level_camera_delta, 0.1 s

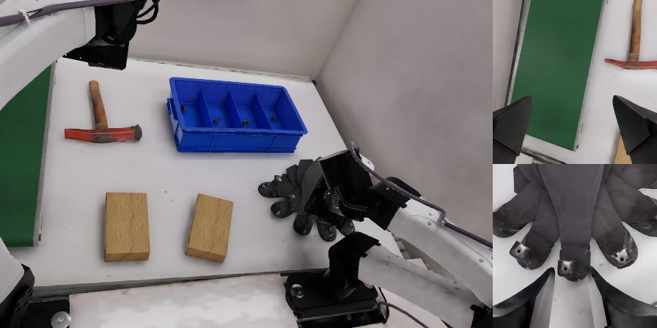R 368 642 542, 14 73 67, 94 11 -32, 36. L -174 407 565, -50 57 65, 86 27 43, 87. Camera 715, 22 69 69, 95 -30 0

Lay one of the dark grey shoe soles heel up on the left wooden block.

R496500504492499493499
